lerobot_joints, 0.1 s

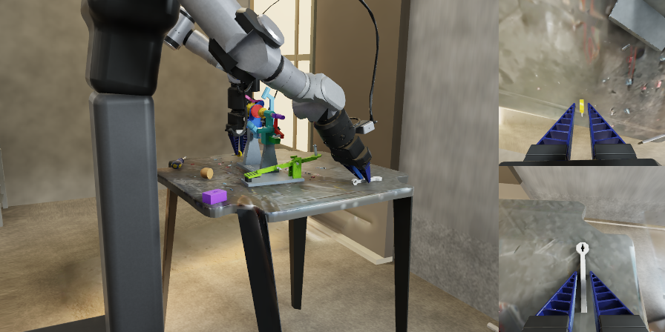R joints -46 -22 40 -45 -26 28 -65, 569 -177 13, 67 12 -74, 18 -98 0, 25. L joints -56 53 -76 -69 76 56 122, 387 306 19, 1 -1 -100, -90 -43 -1, 25. Camera -218 -1180 325, 39 90 -22, 92 -40 0
{"right_j1.pos": -46.2, "right_j2.pos": -21.9, "right_j3.pos": 40.3, "right_j4.pos": -45.0, "right_j5.pos": -26.4, "right_j6.pos": 28.2, "right_j7.pos": -64.8, "right_grip.pos": 24, "left_j1.pos": -56.3, "left_j2.pos": 53.3, "left_j3.pos": -75.6, "left_j4.pos": -68.6, "left_j5.pos": 76.1, "left_j6.pos": 56.4, "left_j7.pos": 121.9, "left_grip.pos": 24}

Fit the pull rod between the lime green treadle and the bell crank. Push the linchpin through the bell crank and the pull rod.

{"right_j1.pos": -46.6, "right_j2.pos": -22.0, "right_j3.pos": 40.5, "right_j4.pos": -44.6, "right_j5.pos": -27.8, "right_j6.pos": 28.3, "right_j7.pos": -65.6, "right_grip.pos": 0, "left_j1.pos": -56.2, "left_j2.pos": 53.3, "left_j3.pos": -75.6, "left_j4.pos": -68.7, "left_j5.pos": 76.1, "left_j6.pos": 56.3, "left_j7.pos": 121.9, "left_grip.pos": 0}
